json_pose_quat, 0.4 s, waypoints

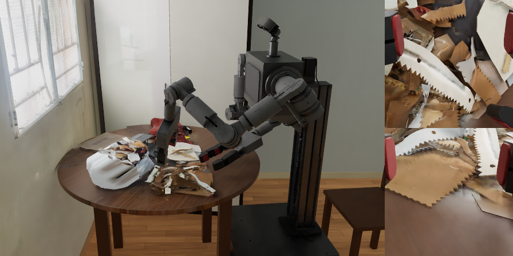R 299 26 54, 87 41 -29, 40 -91 -8, 106. L 504 17 107, 2 -58 -82, -46 -73 50, 106. Camera 561 1777 880, -10 -93 -34, -99 10 0
{"right": {"position": [0.299, 0.026, 0.054], "rotation": [0.154, -0.790, -0.141, -0.577], "gripper": 0.106}, "left": {"position": [0.504, 0.017, 0.107], "rotation": [0.292, 0.927, -0.223, 0.082], "gripper": 0.106}}

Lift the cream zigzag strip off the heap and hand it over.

{"right": {"position": [0.301, 0.021, 0.054], "rotation": [0.157, -0.786, -0.139, -0.581]}, "left": {"position": [0.506, 0.017, 0.104], "rotation": [0.291, 0.926, -0.224, 0.084]}}
